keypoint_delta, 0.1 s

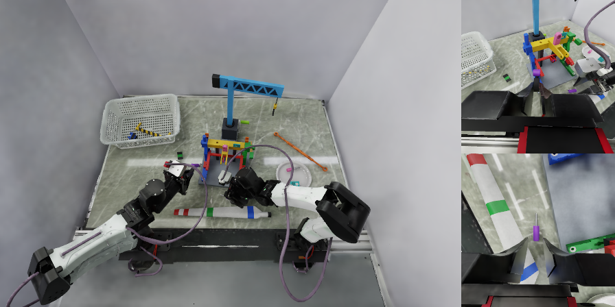R 33 923 322, -62 76 22, 36 2 93, 35. L -139 783 371, 50 19 85, 86 -1 -50, 14. Camera 952, 2 86 50, 100 -2 0

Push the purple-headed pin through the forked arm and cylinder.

R493505502495497499497495508 L500500500488500507512500493
